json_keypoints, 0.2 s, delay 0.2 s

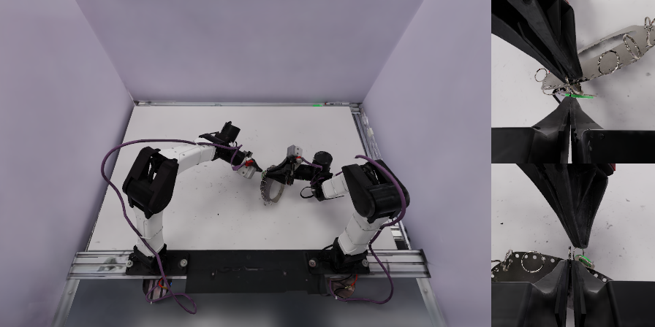R 299 -83 102, 18 98 -6, 98 -18 -6, 2. L 313 -46 106, -27 -86 -44, -72 49 -49, 2. Camera -110 11 854, 52 -1 -86, -1 -100 0
{"right": {"points": [278.1, -200.4, 109.6, 288.7, -80.6, 102.7, 310.2, -84.5, 101.4]}, "left": {"points": [345.9, 56.2, 159.2, 304.9, -41.0, 101.0, 320.9, -51.9, 112.0]}}

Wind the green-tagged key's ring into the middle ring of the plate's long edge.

{"right": {"points": [278.2, -200.3, 110.2, 289.4, -80.6, 103.5, 309.0, -84.1, 102.5]}, "left": {"points": [343.6, 57.9, 157.0, 303.0, -39.4, 98.8, 317.4, -49.2, 108.6]}}
